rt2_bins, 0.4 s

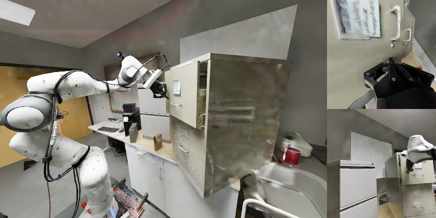R 441 -183 563, 51 -48 -71, -54 47 -70, 0. Camera -173 -558 651, 81 54 -23, 55 -84 -5

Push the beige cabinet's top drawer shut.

0 145 115 127 126 127 128 255
